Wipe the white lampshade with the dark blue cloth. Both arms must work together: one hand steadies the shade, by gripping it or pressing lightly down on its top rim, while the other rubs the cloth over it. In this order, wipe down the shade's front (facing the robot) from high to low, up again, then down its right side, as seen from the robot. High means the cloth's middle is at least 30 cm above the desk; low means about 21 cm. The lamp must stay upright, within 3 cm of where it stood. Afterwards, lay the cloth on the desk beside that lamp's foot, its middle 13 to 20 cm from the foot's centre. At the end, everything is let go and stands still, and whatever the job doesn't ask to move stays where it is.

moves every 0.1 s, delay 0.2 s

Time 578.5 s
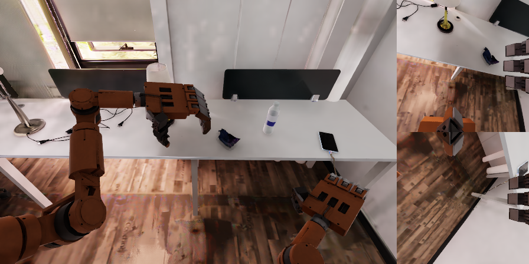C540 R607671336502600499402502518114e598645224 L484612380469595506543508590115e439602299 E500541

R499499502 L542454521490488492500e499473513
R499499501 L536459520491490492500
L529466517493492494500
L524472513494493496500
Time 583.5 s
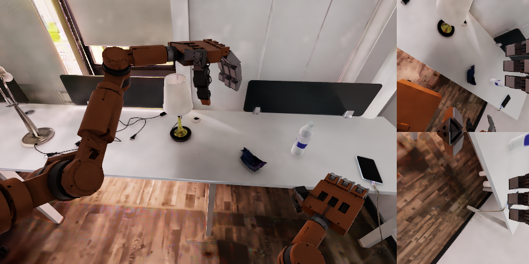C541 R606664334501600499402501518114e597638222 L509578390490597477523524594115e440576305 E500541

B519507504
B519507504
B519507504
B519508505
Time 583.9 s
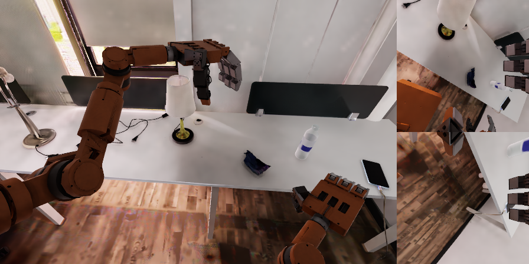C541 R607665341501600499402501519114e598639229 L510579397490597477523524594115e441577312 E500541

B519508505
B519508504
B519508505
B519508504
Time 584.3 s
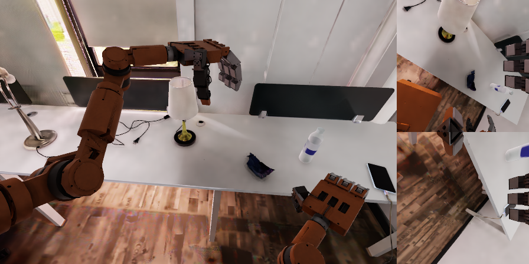C542 R608670340501600499402501518114e600644227 L511583396490597477523524594115e442582311 E500541

B519508505
B519508505
B519507504
B519507504
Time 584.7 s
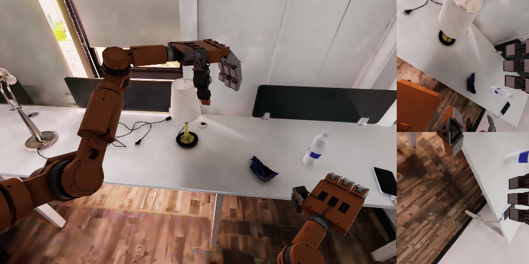C542 R607670336501600499401501516114e600644223 L509584390491597477521524595115e442582303 E500541

B519507504
B519508504
B519508505
B519508505
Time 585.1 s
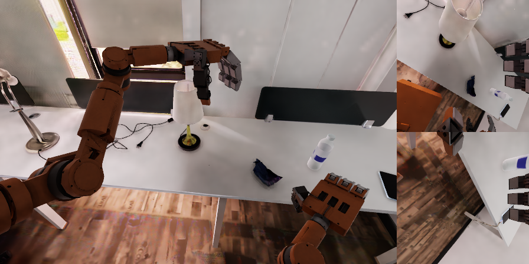C541 R604669341501600499402501518114e596643228 L507583396490597477522524594115e438581311 E500541

B519508505
B519508505
B519508504
B519508504
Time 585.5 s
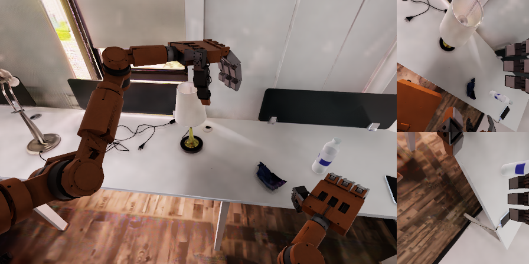C541 R606668338501600499402501518114e598642225 L509582393490597477522524594115e440580308 E500541

B519507504
B519507504
B519507504
B519508505
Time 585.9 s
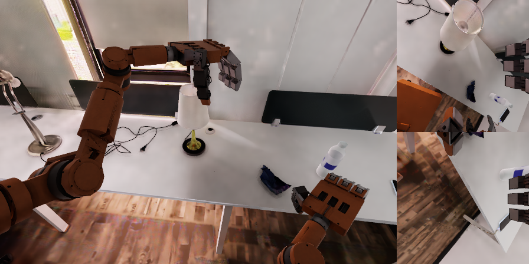C541 R609664337501600499402501519114e600638225 L512578393490597477523524594115e443576308 E500541

B519508505
B519508505
B519508505
B519508505
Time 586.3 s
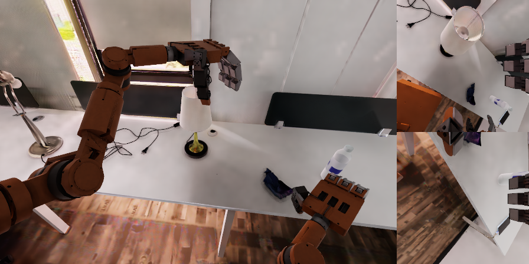C541 R606667337501600499402501519114e597641224 L509581393490597477523524594115e440579308 E500541

B519508504
B519507504
B519507504
B519507504
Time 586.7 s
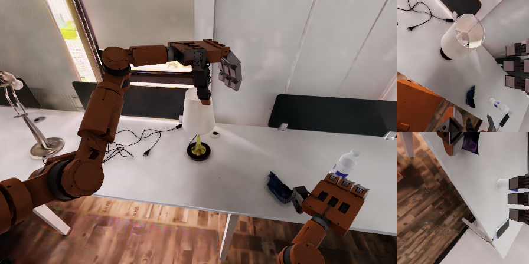C540 R607663342501600499402501518114e599637230 L510577397491597477522524594115e441575312 E500541

B519508505
B519508505
B519508504
B519508504
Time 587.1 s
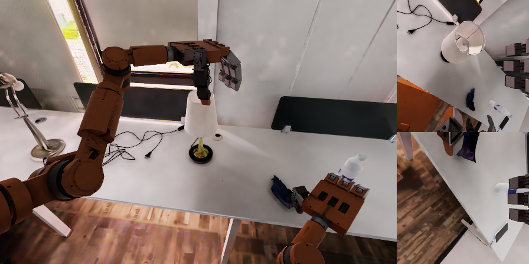C541 R605666336501600499402501517114e597640224 L507580391491597477522524595115e439578306 E500541

B519508504
B519508505
B519507505
B519507505
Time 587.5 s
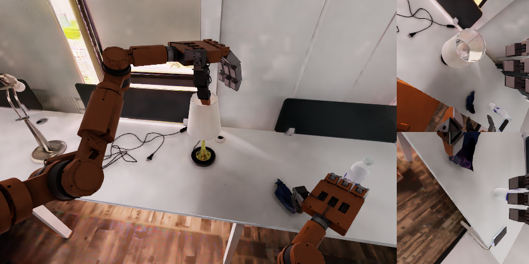C541 R606664339501600499401501517114e599638226 L508577393491597477522524595115e441576307 E500541

B519507504
B519508504
B519508504
B519508505
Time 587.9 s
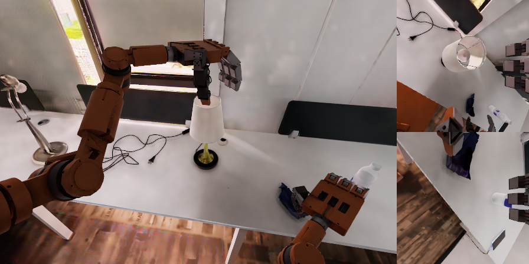C541 R605666338501600499402501518114e596640226 L508580394490597477523524594115e439578309 E500541

B519508505
B519507505
B519507505
B519507504
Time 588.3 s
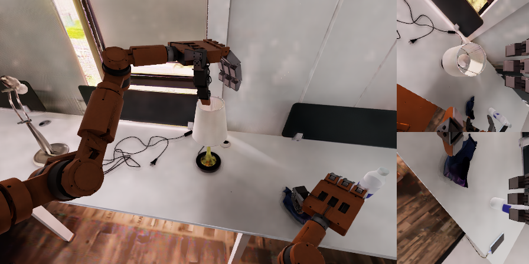C541 R606666337501600499402501518114e597640224 L508579393490597477523524594115e440578307 E500541

B519508504
B519508504
B519508504
B519508504
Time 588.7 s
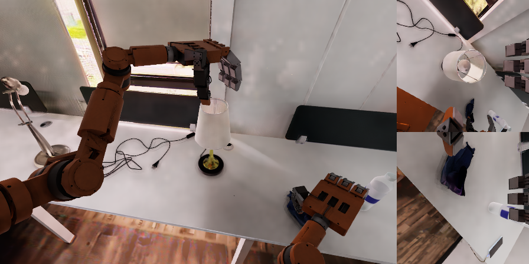C541 R601664339501600499402501519114e592638227 L504577396490597477523524594115e435576311 E500541

B515506504
B510504503
B506502501
hold
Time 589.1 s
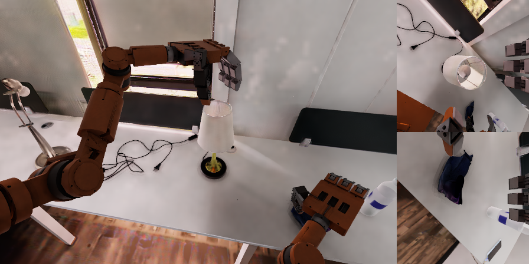C541 R604668336501600499402501518114e596642223 L507582392490597477523524594115e439580306 E500541

hold
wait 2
R500505499 L501506502
R500511498 L503511505
R501520496499499499500 L505521509
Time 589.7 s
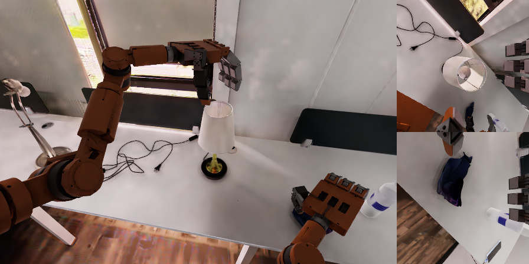C541 R602668332500600500402500519114e594641219 L506582388490597478523524594115e436579303 E500541

R501528495499498499500 L506529511e487507504
R501532495 L506534510e485509504
R501532496500498499500 L504536511
R500527497 L503531507
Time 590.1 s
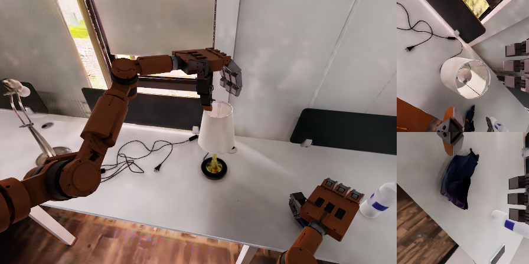C541 R602678330500600500401500517114e596641218 L508592392490597478523524594115e434581303 E500541

R501521499 L502525503
R500514500 L501516501
R500509500 L501510501e490505502
R500504500 L501505500e490504502
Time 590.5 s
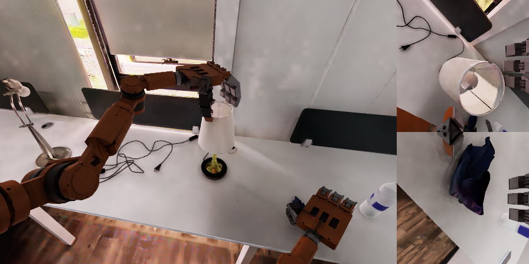C541 R603687329501600499401501515114e596641219 L509603394490597478523524594115e432583304 E500541

L499502501
hold
hold
hold
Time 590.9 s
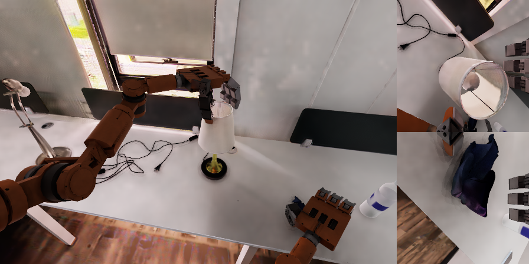C541 R603688329501600499401502515114e596641219 L509604394490597478523524594115e430584304 E500541

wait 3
R500500500500500500478 L502500501500499500489
R500500500500500500478 L503500501500499500489
R500500500500500501483 L503500501500500500491e494495504
R500499500500500500478 L503500502500500500488e493493505
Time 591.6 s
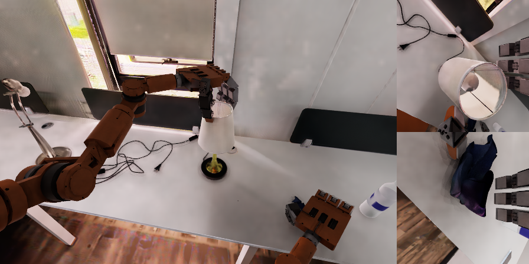C541 R603688329501600499401502515093e596641219 L509604395491597478522524595104e430583304 E500541

R500500500500500500482 L502501503500500501491
R500500500500500500475 L502500502500500500489
R500496500 L502500501
R500492500
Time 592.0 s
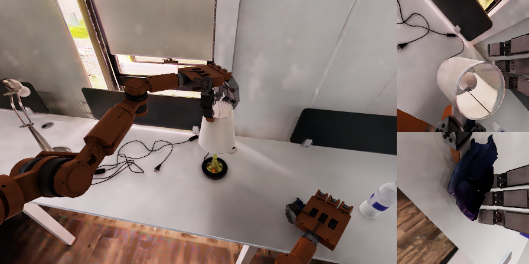C541 R603689329501600499401501515049e596641219 L511604395491597477522524594080e429582305 E500541

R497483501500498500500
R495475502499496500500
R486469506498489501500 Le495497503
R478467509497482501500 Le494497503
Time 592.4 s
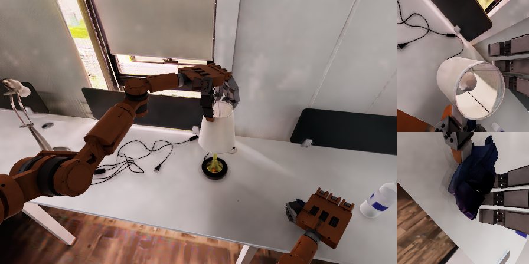C541 R602681330502600499401502513048e599640217 L511604396491597477522524594080e429582305 E500541

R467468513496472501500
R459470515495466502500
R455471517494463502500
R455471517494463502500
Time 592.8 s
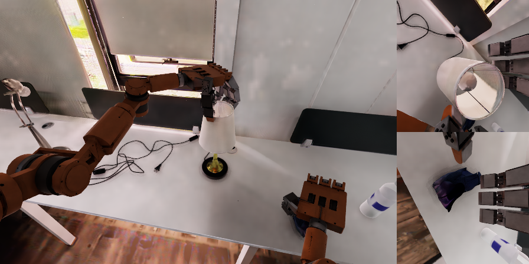C541 R589669335502600492403500476047e611638215 L512604396491597478522524594080e428582306 E500541

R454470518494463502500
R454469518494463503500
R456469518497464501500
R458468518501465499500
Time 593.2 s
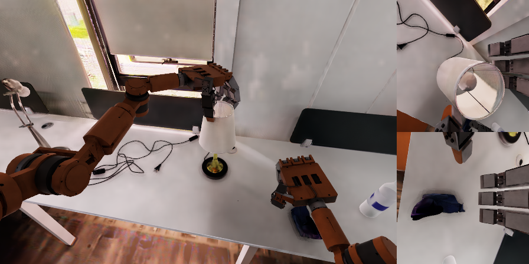C541 R571658342506599484429493430047e633632227 L512604395491597478523524594080e428582306 E500541

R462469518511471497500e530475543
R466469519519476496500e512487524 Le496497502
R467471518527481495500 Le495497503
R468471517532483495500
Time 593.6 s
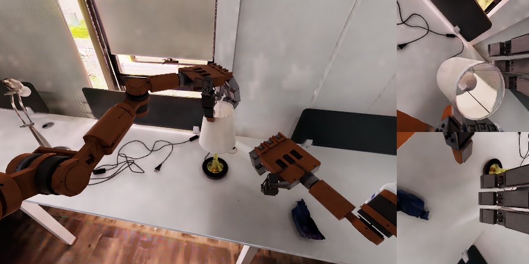C541 R553645350515599503466508406047e647624246 L512604395491597478522524594080e427582306 E500541

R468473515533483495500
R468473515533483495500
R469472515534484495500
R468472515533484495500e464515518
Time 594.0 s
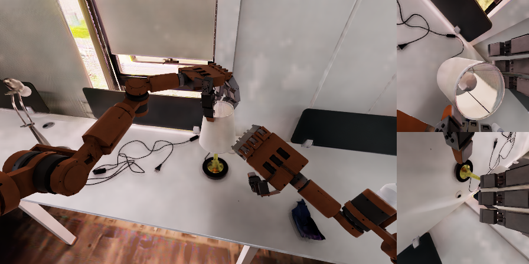C541 R540632357516584552491553416047e640628248 L512604395491597478522524594080e427581306 E500541

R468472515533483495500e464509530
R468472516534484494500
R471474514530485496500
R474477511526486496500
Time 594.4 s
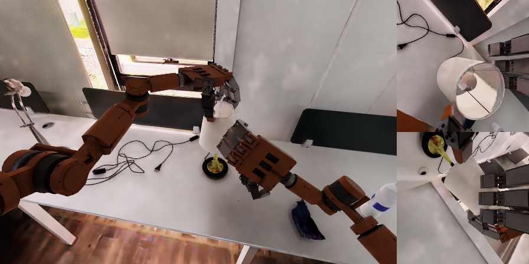C541 R528621364505548588513587452047e627631259 L512604395491597478523524594080e426581306 E500541

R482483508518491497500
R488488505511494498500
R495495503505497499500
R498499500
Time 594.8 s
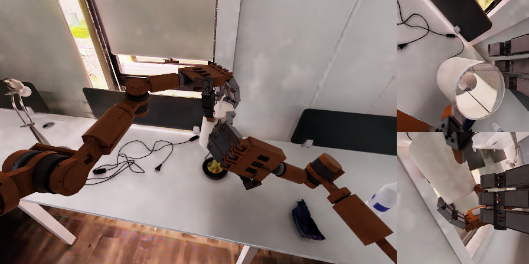C541 R520614368493522597522596480047e620628273 L512604395491597478523524594080e426581306 E500541

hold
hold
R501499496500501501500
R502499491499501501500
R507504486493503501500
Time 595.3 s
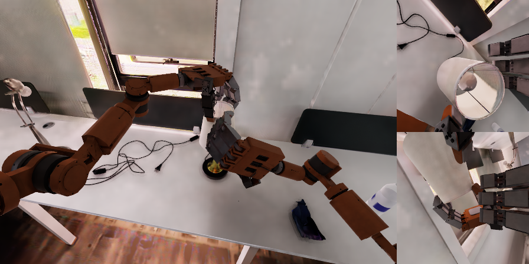C541 R520614368492521598522596481047e620628273 L512604395491597478523524594080e426581306 E500541

R512508483487506502500
R521517483479510503506
R526523484473513504506
R530527486469516505500
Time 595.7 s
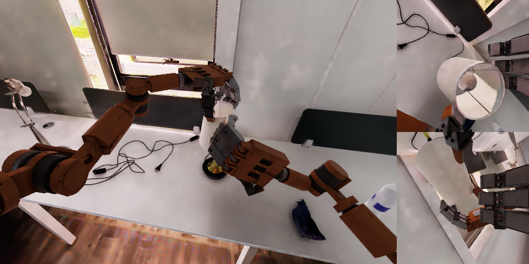C541 R524617361499538592517591462052e626631262 L512604395491597478523524594080e426581306 E500541

R531529487468516505500
R531530488467516505507
R532530489467517505507
R532529489467517504505
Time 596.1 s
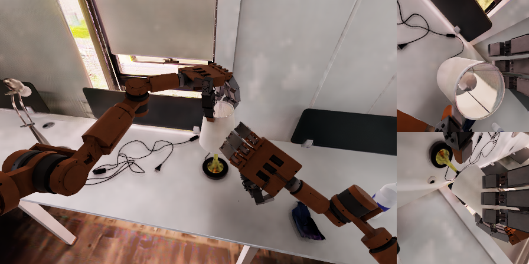C541 R537629356513577563498564423059e636630247 L512604395491597477523524594080e426581306 E500541

R532529489467516504500
R532527490468516504500
R533528490469517504500
R531525488475520505509
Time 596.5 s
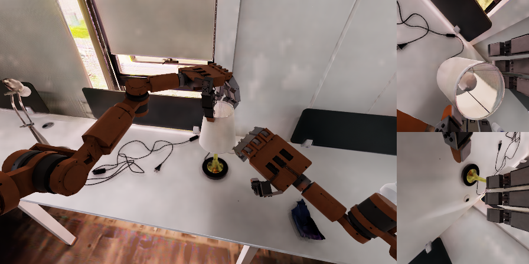C541 R550641351516597516473520406064e647624246 L512604395491597477523524594080e426581306 E500541

R531523488481524504509
R529520487490529503509
R529517486497533501506e454537466
R529515486502535499508e441537462
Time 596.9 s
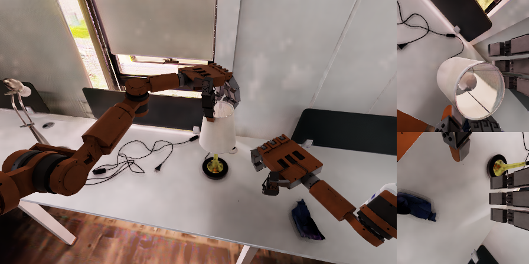C541 R563651346509598484441492420078e644626245 L512604395491597477523524594080e426581306 E500541

R529514487504537498506
R528513486505537498508
R529513486505537498506
R529513486505537498509
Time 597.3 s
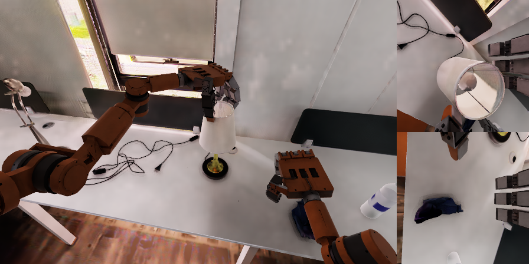C541 R575656341503599487408497460092e619638233 L512604395491597477523524594080e426581306 E500541

R529512487505537498507
R528512487505537498508
R528511487505537498506
R525509489504532498509
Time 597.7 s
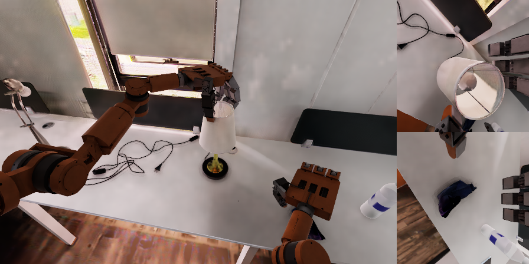C541 R588662335500600493401501513105e595642233 L512604395491597477523524594080e426581306 E500541

R522508491503528498506
R515506494502520499500
R509503496502513499500
R504502497501506500500
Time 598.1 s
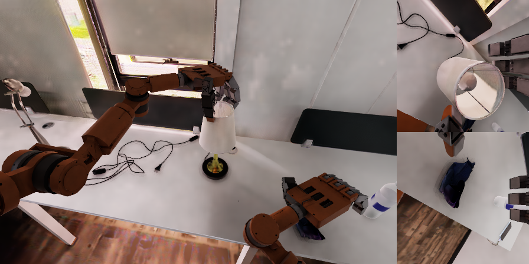C541 R597666331501600498414502551114e581640242 L512604395491597477523524594080e426581306 E500541

hold
hold
hold
hold
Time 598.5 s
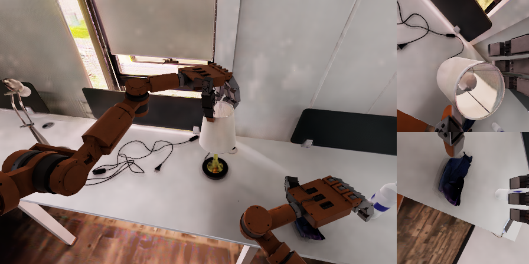C541 R598666330501600499417502556114e579639245 L512604395491597477523524594080e426581306 E500541

R500505500
R499511499
R499520498
R499528497500499500500
R499532497
R499533497
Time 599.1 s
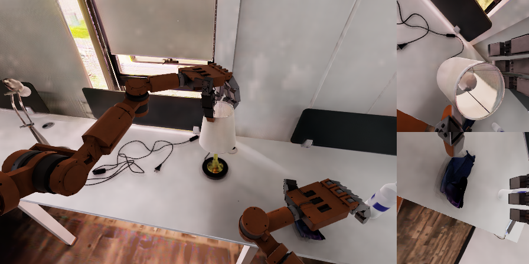C541 R598673330501600500417500555114e578639245 L512604395491597477523524594080e426581306 E500541

R499527498
R500521499e502499507
R500514499e504500507
R500509500
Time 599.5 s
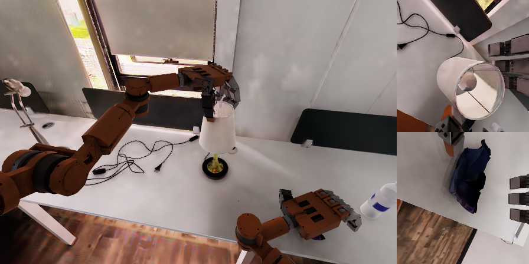C541 R597685329501600500416501555114e578639246 L512604395491597477523524594080e426581306 E500541

R500504500
hold
hold
hold
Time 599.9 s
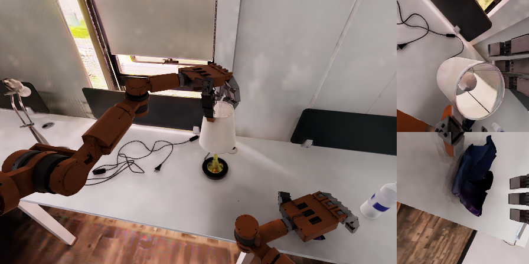C541 R597687329501600500416501555114e579639247 L512604395491597477523524594080e426581306 E500541

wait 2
R500501500499500500480
R500500500500500500480
R499500500500500500485
R500500501500500500480
R500500501500500500477
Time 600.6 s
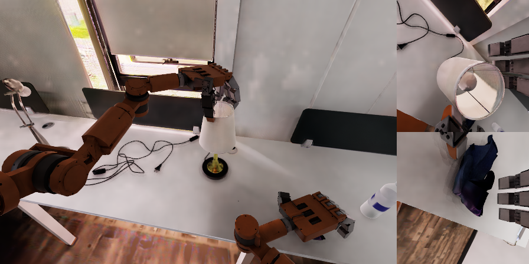C541 R597687329501600499416501555071e579639247 L512604395491597477523524594080e426581306 E500541

R500500500500500500471e504500503
R500501500500500500505e504501503
hold
hold
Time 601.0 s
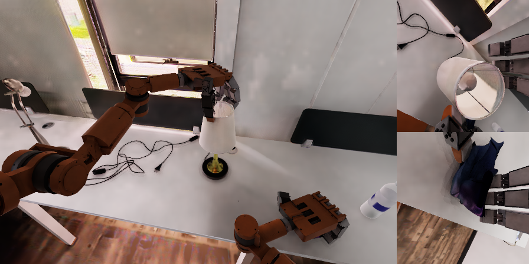C541 R597687329501600499416501555048e579639248 L512604395491597477523524594080e426581306 E500541

hold
hold
hold
hold
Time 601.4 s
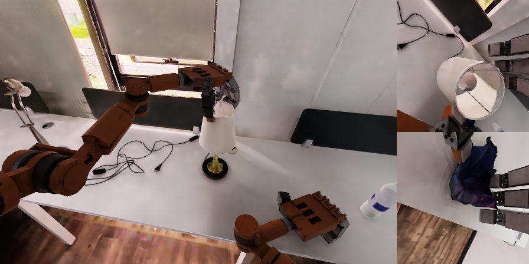C541 R597687329501600499416501555048e579639248 L512604395491597477523524594080e426581306 E500541

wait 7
R500497500
R500495500
R500492500
R500490500
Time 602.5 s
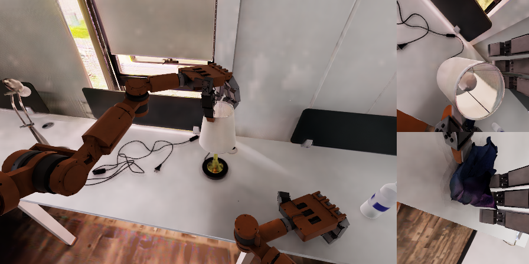C541 R597687329501600499416501555048e580639248 L512604395491597477523524594080e426581306 E500541

R500488500
R500488500
R500491500
R500494500
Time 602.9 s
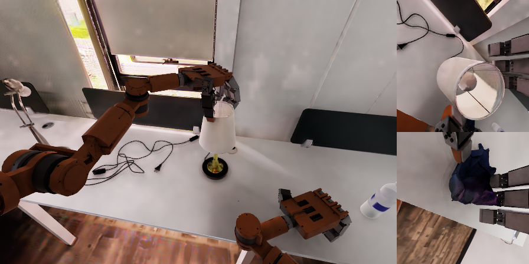C541 R597682330501600499416501555048e581639248 L512604395491597477523524594080e426581306 E500541

R501497500e506501503
Re505501503
hold
hold
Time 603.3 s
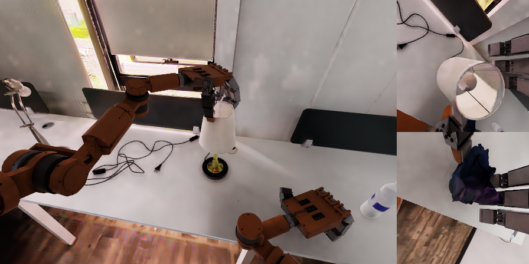C541 R597681329501600499417501555048e582640248 L512604395491597477523524594080e426581306 E500541

hold
R499495500500499500500
R499491500
R495485503499493500500
R490480505498488500500
